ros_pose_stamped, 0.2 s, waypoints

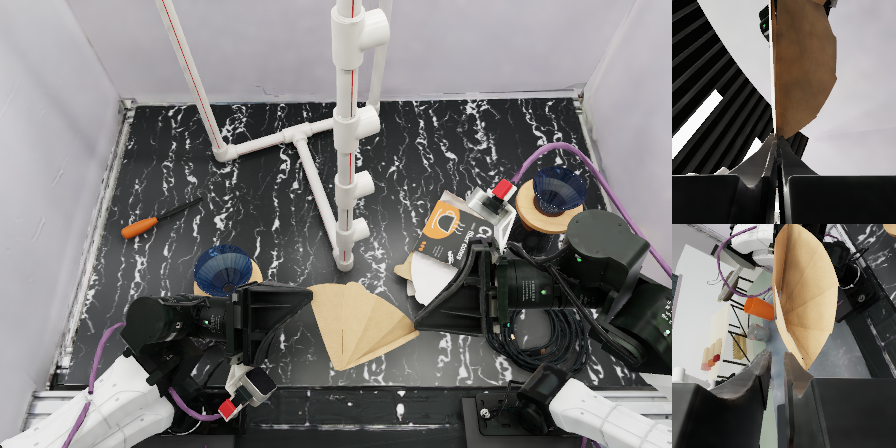R 45 -72 395, 5 98 -17, 63 -17 -76, 8. L 72 76 369, -21 -94 28, 51 -35 -78, 0. Camera -171 20 976, 50 2 -86, 1 -100 -2
right_pose: {position: {x: 0.0450, y: -0.0718, z: 0.3950}, orientation: {x: -0.726, y: -0.241, z: -0.236, w: 0.599}}
right_gripper: {position: 0.0085}
left_pose: {position: {x: 0.0721, y: 0.0764, z: 0.3692}, orientation: {x: 0.243, y: 0.547, z: -0.786, w: 0.157}}
left_gripper: {position: 0.0000}

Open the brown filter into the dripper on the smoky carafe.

right_pose: {position: {x: 0.0402, y: -0.0701, z: 0.3965}, orientation: {x: -0.685, y: -0.300, z: -0.214, w: 0.628}}
right_gripper: {position: 0.0208}
left_pose: {position: {x: 0.0718, y: 0.0764, z: 0.3691}, orientation: {x: 0.243, y: 0.547, z: -0.786, w: 0.157}}
